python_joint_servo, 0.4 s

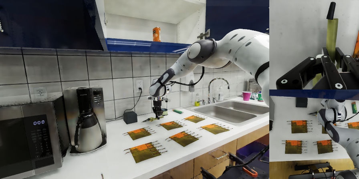R joints -15 52 14 -82 -16 133 -88, 726 -55 36, 2 -1 -100, -100 -1 -2, 18. Camera -46 487 424, 91 -39 -13, -40 -91 -5
arm.servo_j([-0.261, 0.908, 0.239, -1.427, -0.273, 2.322, -1.544])
arm.gripper.move(0.018)

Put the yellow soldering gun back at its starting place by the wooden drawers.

arm.servo_j([-0.264, 0.979, 0.247, -1.323, -0.267, 2.264, -1.596])
arm.gripper.move(0.000)
